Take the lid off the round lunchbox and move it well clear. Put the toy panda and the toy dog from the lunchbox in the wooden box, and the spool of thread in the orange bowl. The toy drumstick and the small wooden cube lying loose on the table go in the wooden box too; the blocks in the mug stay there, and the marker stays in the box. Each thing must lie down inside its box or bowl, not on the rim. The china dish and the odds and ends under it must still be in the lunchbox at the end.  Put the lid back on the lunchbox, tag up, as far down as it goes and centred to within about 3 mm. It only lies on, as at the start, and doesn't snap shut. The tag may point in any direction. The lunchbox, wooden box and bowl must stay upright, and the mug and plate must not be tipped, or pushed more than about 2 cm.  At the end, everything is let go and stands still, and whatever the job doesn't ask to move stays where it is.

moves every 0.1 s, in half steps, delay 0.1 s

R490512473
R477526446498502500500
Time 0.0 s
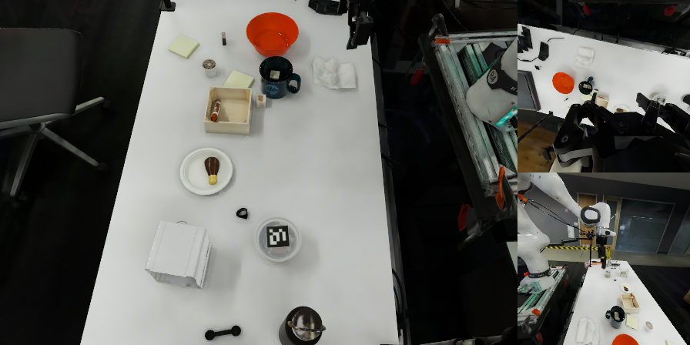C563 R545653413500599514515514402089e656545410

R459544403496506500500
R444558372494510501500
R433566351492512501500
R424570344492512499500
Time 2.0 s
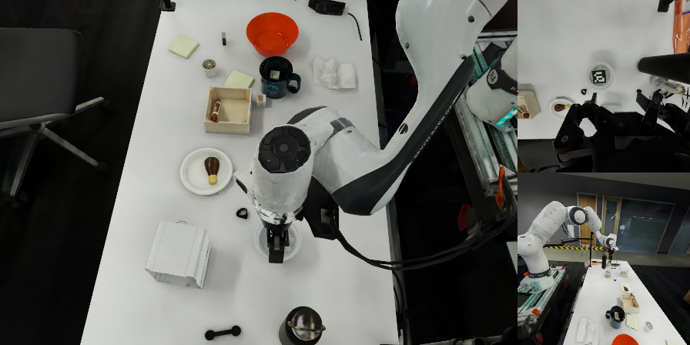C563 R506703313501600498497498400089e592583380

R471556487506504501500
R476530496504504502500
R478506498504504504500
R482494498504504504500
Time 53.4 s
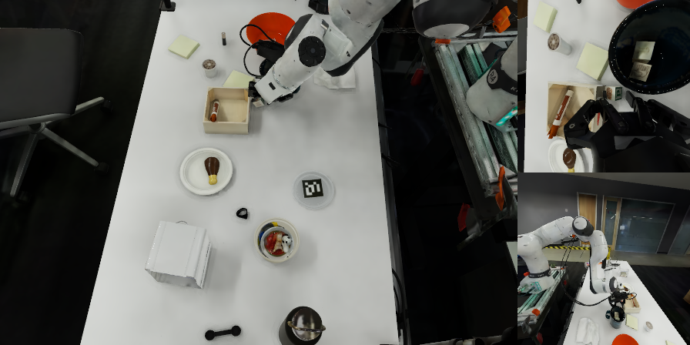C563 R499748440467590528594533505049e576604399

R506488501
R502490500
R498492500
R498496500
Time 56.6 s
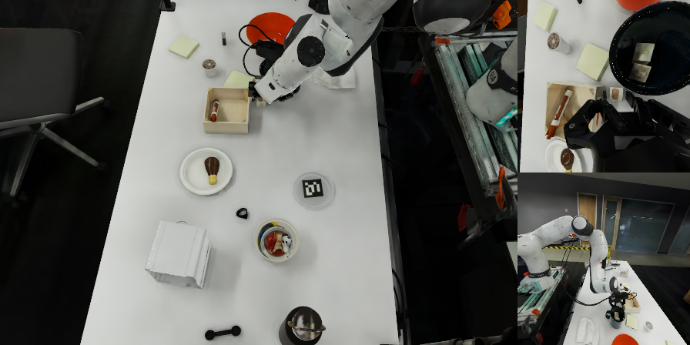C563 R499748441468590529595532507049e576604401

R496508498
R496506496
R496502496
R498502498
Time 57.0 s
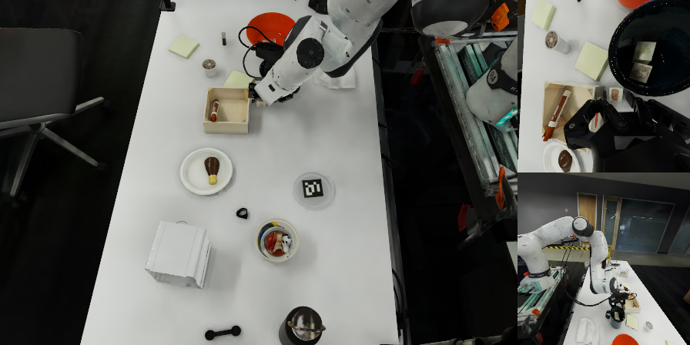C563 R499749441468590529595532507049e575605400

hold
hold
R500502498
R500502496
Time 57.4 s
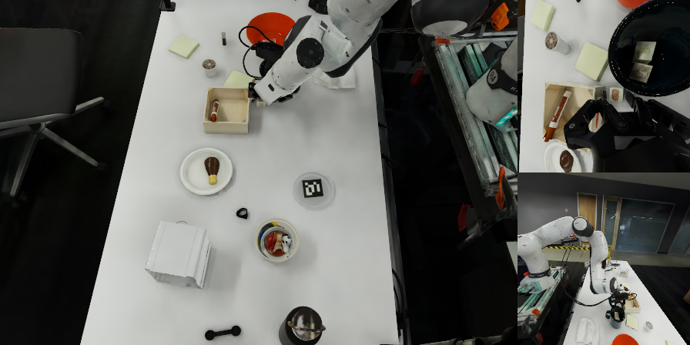C563 R499749441468590528594532506049e575605401

hold
hold
hold
R500500500500498500460
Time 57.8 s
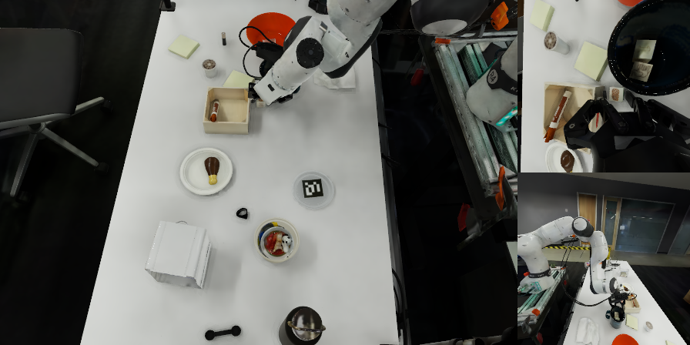C563 R499750441468590528594532505049e575605401

R500500500500498500460
R500500500500498500460
R500500502500498500465
R500500502500498500466
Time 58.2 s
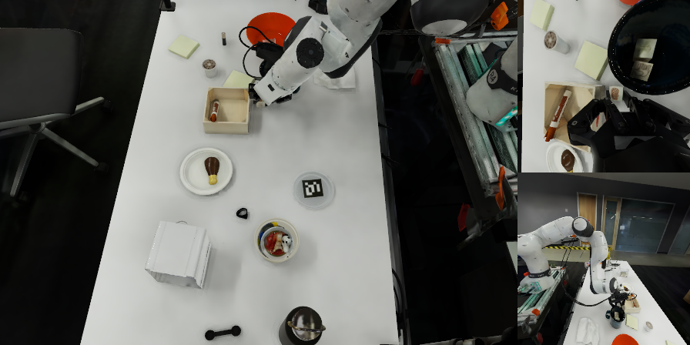C563 R499750440467590528594533505035e575605401

R500500502500498500466
hold
hold
hold
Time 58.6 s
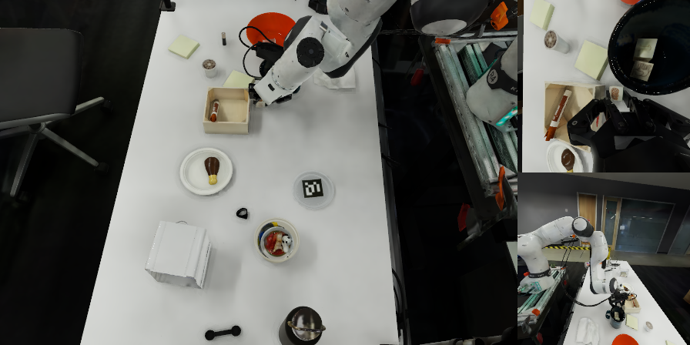C563 R499750440467590527594533505035e575605401

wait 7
R504486496
R505472491
R507458487
R510444481
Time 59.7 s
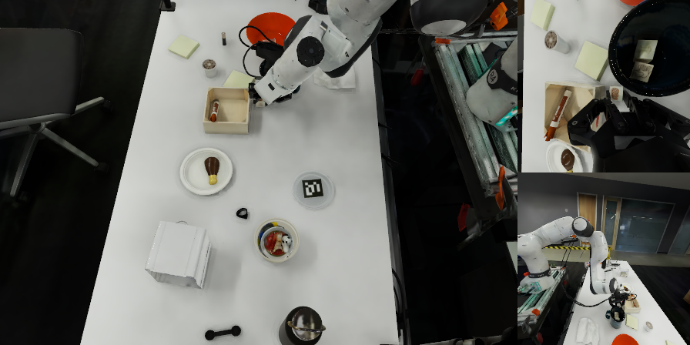C563 R499749441467590527594533506034e575605401

R514432479
R518426478
R520412476501504490490
R522400476501504484490
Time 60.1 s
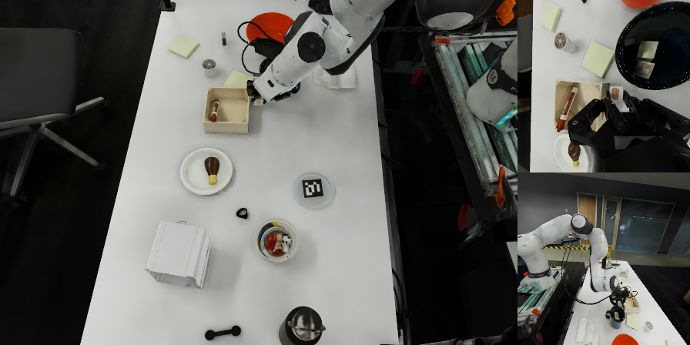C563 R497744439466590527594534506033e577600402

R505388471496506478490
R490374477494506474490
R461392487491506465490
R439422491490506455490
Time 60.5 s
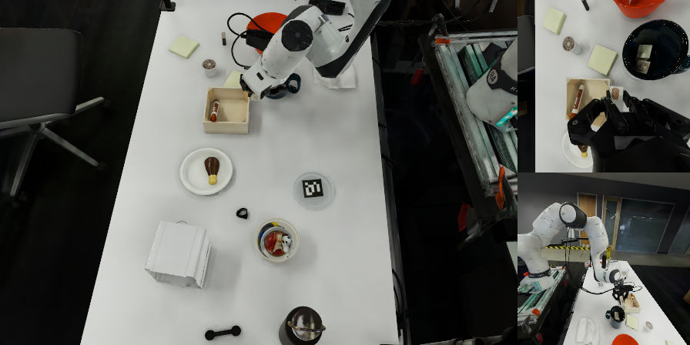C563 R495733436476593527597525501033e581589415

R417460491488506451490
R401492493488506451490
R413534494489504465490
R427568496492502479490
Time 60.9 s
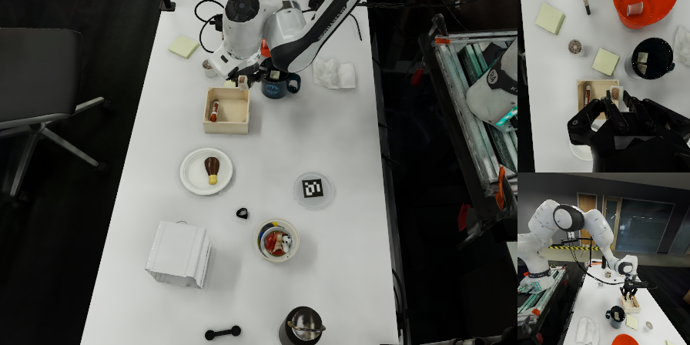C563 R485724436499597523600502496033e582591424

R454590500495502488490
R472592504497502494490
R484572503
R486548501
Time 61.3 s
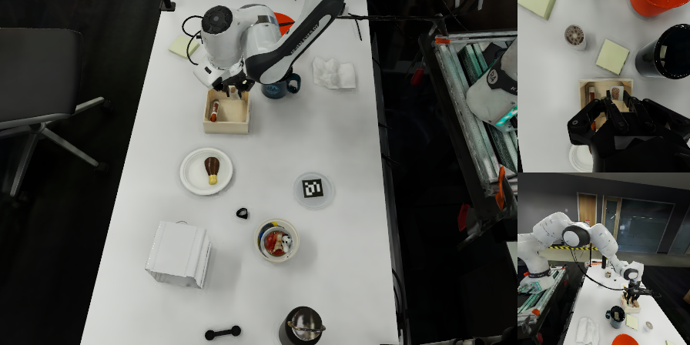C563 R480737437505598520600496495033e576607425

R488526501
R488514501
R492510503
R494510503
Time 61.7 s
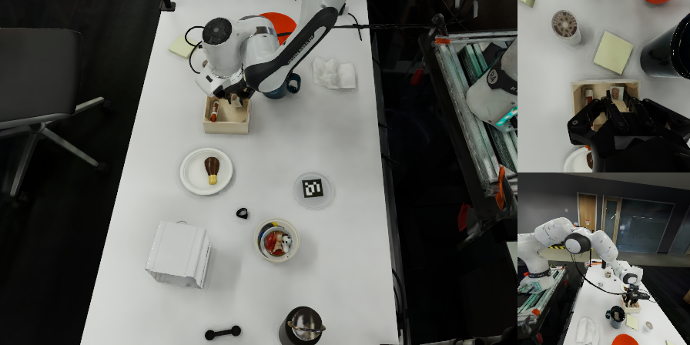C563 R481745437507598519600494494033e575613426

R492504503
R490496503
R488490503
R488488503
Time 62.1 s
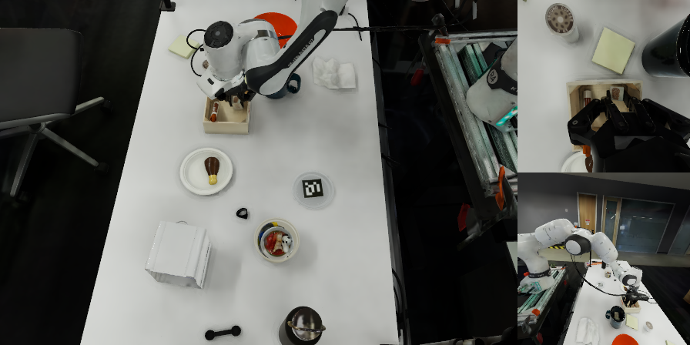C563 R481747437506598519600494495033e574615426

R488488503
R488488503
R490490503
R494492503
R498494502
hold
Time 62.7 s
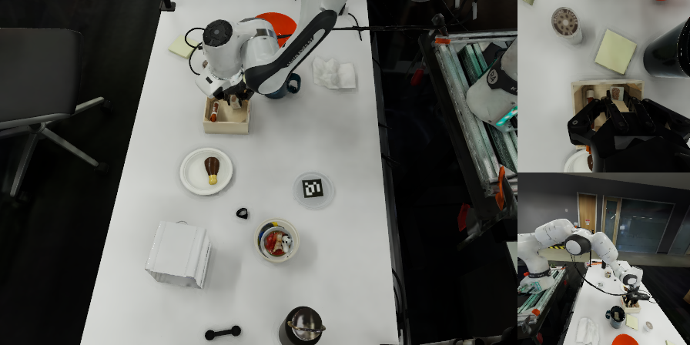C563 R480746437505598519600496495033e574615426

hold
R502498502
R502498502
hold
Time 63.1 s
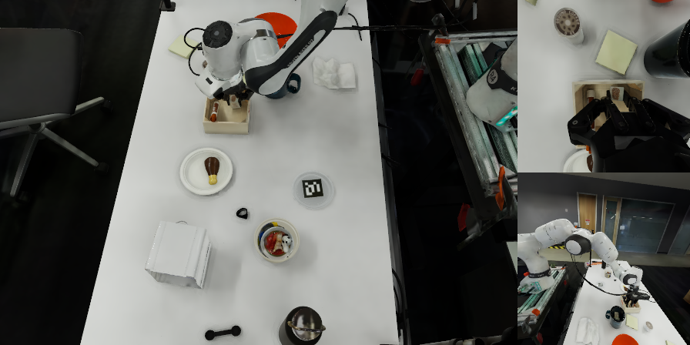C563 R479746437505598520600496496033e574615426

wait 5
R502498500500500498514
R502498500500500498512
R502498498500500500512
R500498498500500500505
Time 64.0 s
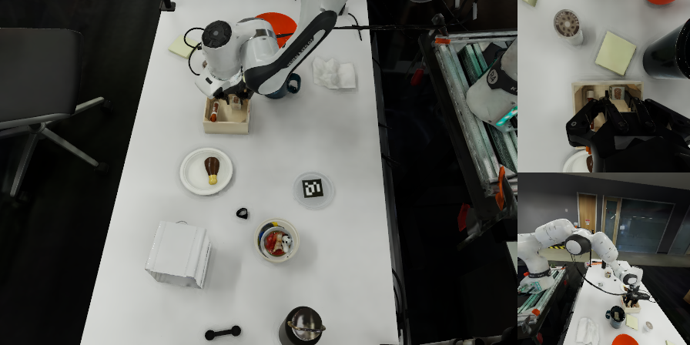C563 R480746438506598521600495496042e574615425

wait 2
R504478498
R506458495
R507434493
R513418491
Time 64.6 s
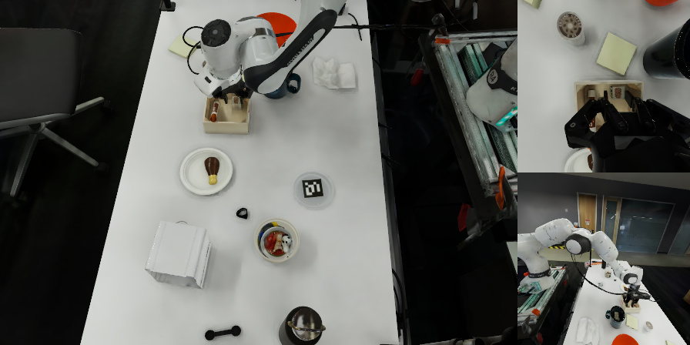C563 R478743438505598521600496496044e575612425

R517396486
R520378482
R517390442492498499500
R513408402486494501500
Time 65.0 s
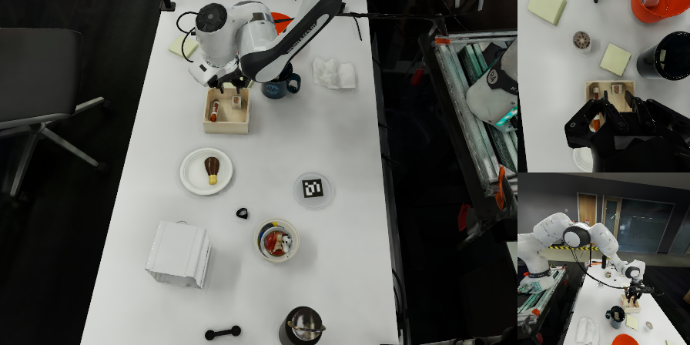C563 R477730437504597523600496496044e576605424

R508448361482490502500
R506480337478488504500
R500502325478488504500
R492512324478488506500
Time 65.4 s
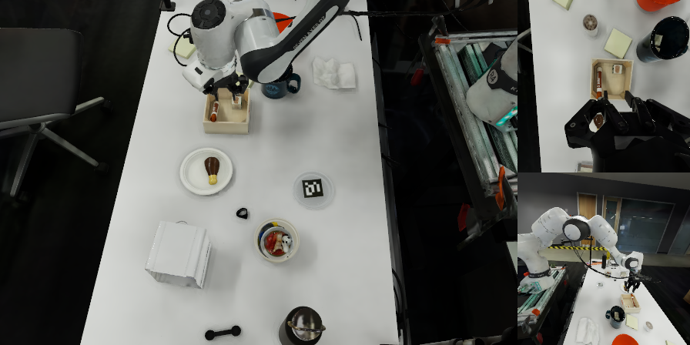C563 R475721419501598518600498502044e578598420

R482514325477488508500
R475516328475488510500
R470526338475490510494
R465534351475490510494
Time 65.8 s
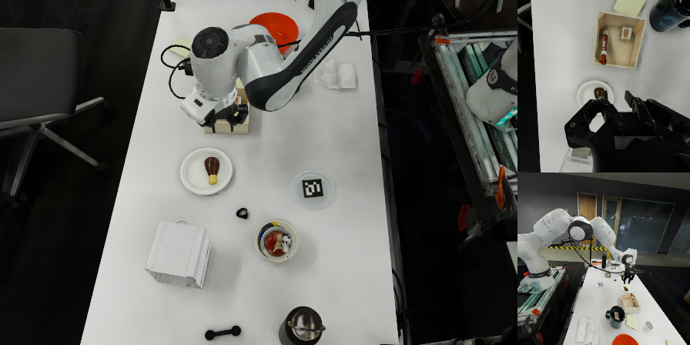C563 R474721393497599510599501511044e577599413

R463554383479494508500
R464570411482496506500
R467584445486500505500
R469590465488502505500
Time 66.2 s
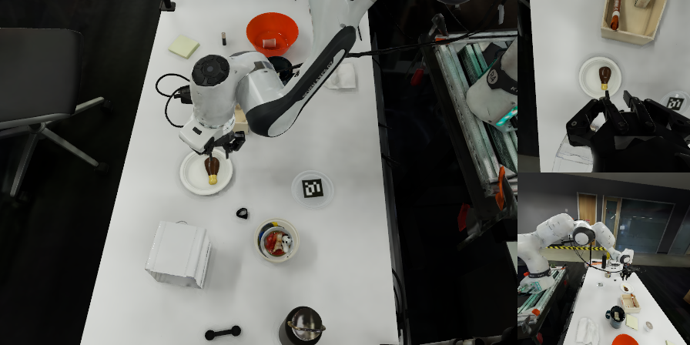C563 R472727376495600504599504515038e575606408

R472568478488502505500
R473542488490502505500
R475520492492500505500
R477504492494500505500
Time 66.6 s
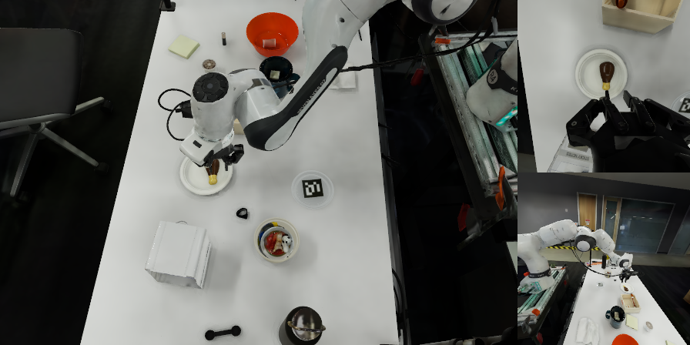C563 R470736374495600502599505514038e573614407

R481500490494498505500
R485502489494498503500
R491506491494498503500
R493508495
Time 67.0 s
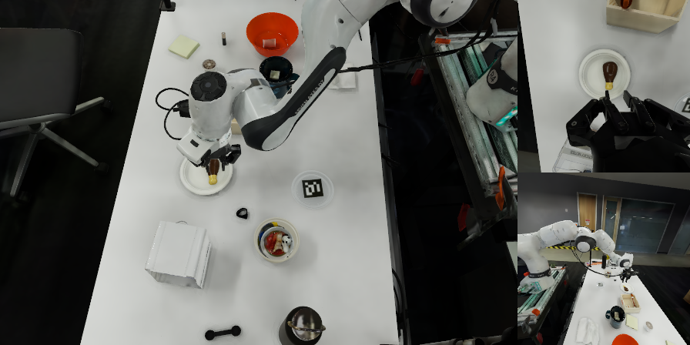C563 R468736373494600500599506514038e573615407

R496508498
R498504500
hold
hold
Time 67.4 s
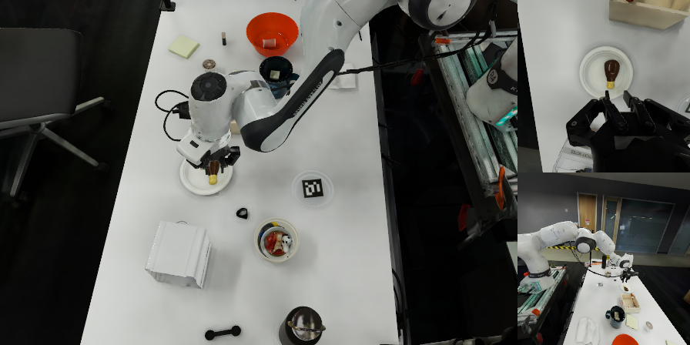C563 R468737372493600499599507514038e573617407

R500496502
hold
hold
R504498502
R504498502
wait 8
R495508507500504502500
R485516513500506504500
R483530514500506502500
R485542507
R484554497
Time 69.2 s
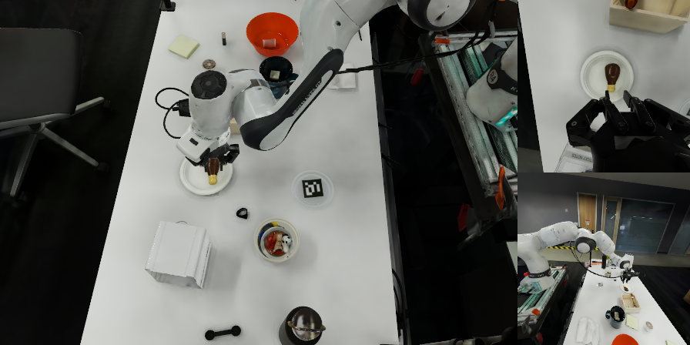C563 R467738375493600500599507513038e573618407

R479560494
R479550492
R477546492
R477542494
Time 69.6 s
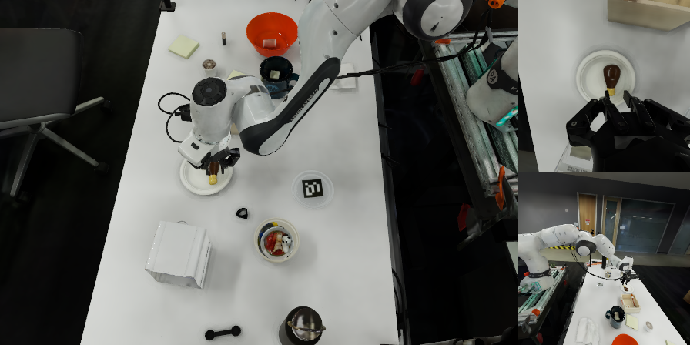C563 R468744375493600500599507513038e572622406

R478538496
R480534496
R484534497
R486532497
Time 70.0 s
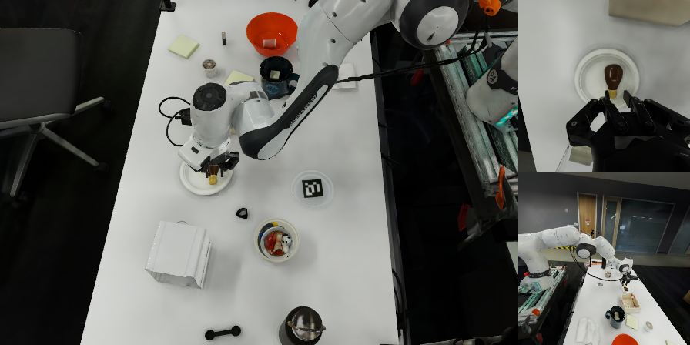C563 R467747375493600500599507512038e572626405

R488532499
R488530499
R488526499
R486520497
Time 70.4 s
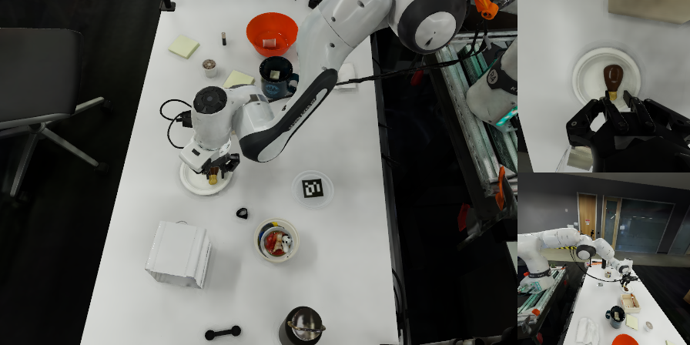C563 R467750375493600500599507512038e572628405

R486516497
R486514497
R486514497
R486514497
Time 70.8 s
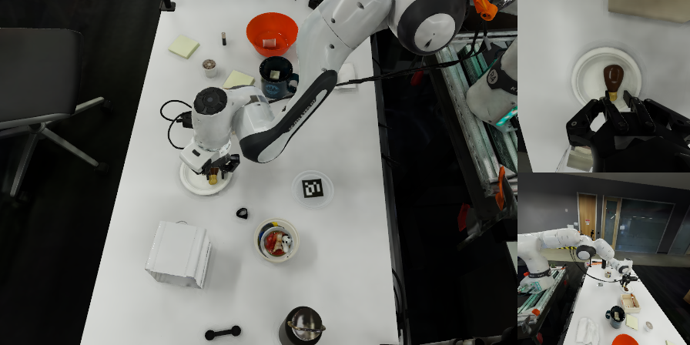C563 R467751375493600500599507512038e572629405

R486512499
R488508499
R492504501
R496502500
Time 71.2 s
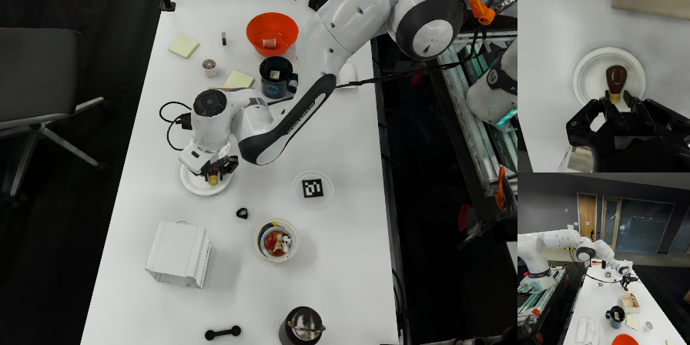C563 R466752374492600499599508512038e572632404

hold
hold
R502502502
R502502502500500500462
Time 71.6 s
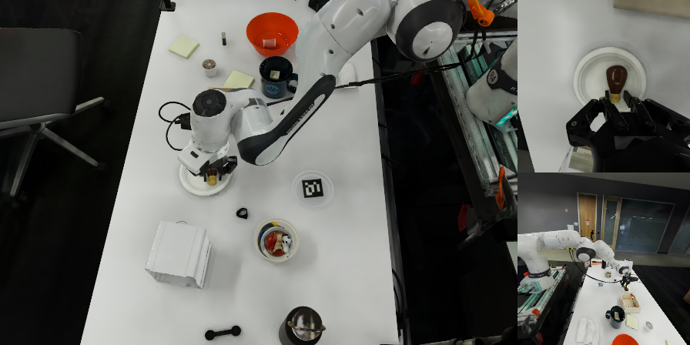C563 R465752374491600499599509512038e573633404

R504502502500500500462
R504502502500500500465
R504504502500500500475
R504504502500500500478
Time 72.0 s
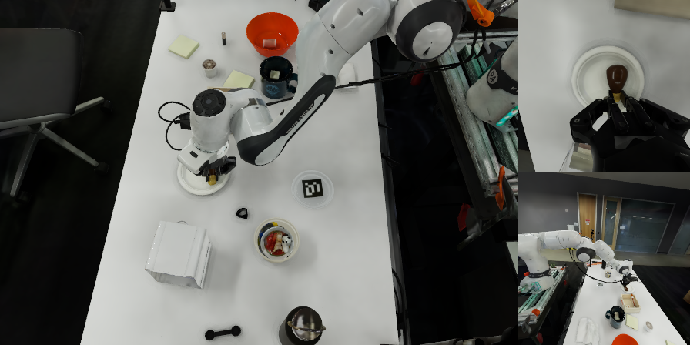C563 R465752374491600499599509512023e573633404

R504504502500500500478
R504504502500500500478
R504504502
R504504502
R504504502
R504504502
R504504502
R504504502
R504504502
R504504502
R504504502
R504504502
R504504502
R504504502
R508486503
R510468503
R512452503
R514434505
R515406507
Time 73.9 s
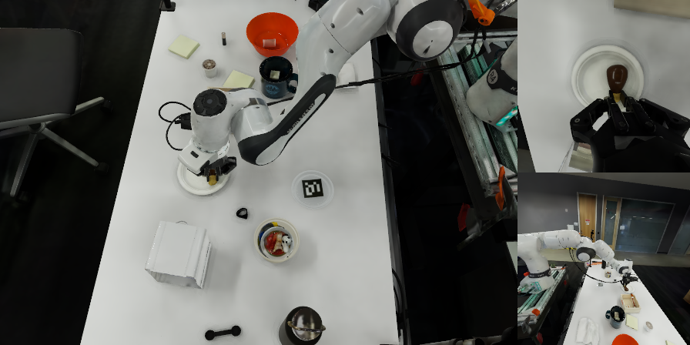C563 R465751374491600499599509512022e572631404

R513382507
R515352509
R519330510
R535346553493500495490
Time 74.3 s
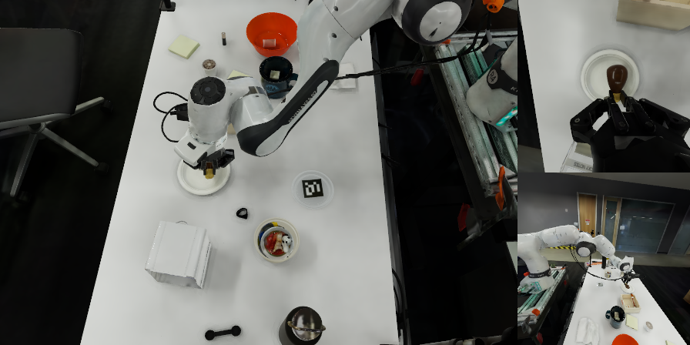C563 R463740375489599499598511513022e572622406

R549370596489498491490
R563414643483492489490
R569448671479488488490
R570468674477486490490
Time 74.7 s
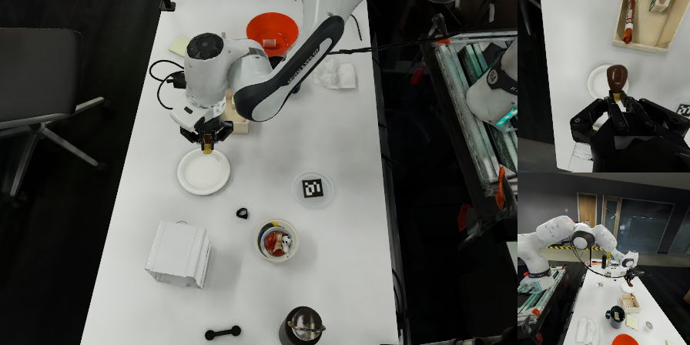C563 R465725388491599494599510514022e575608416

R563474665475486494490
R554490630478486496490
R543502599480486498490
R530528547486490499490
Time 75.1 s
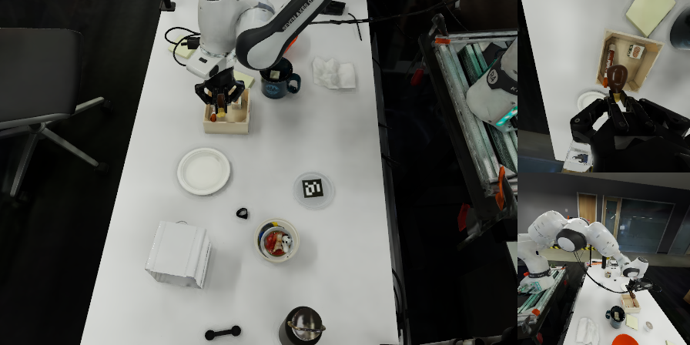C563 R472727417495598483598508517022e579605435

R517552511490492499490
R507566485494494501490
R494568476494496503490
R486554483
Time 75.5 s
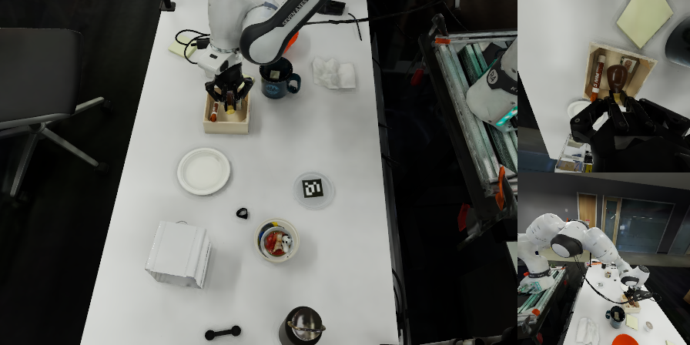C563 R478738422498598478598507520022e580611441

R483538491
R482526498
R484522501
R486512501
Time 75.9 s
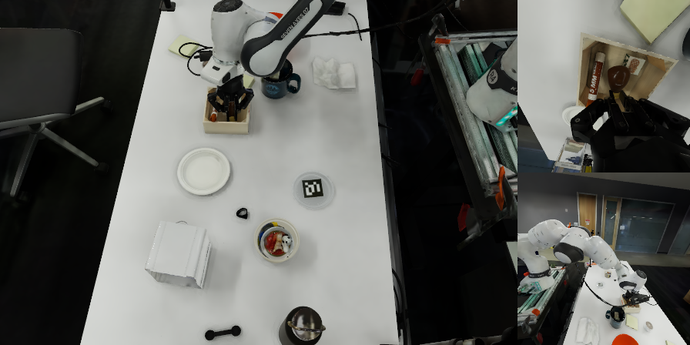C563 R478745421497597476598507520019e578616440

R486502501504498504484
R486494501504498504489
R488496501504498502493
R486492501
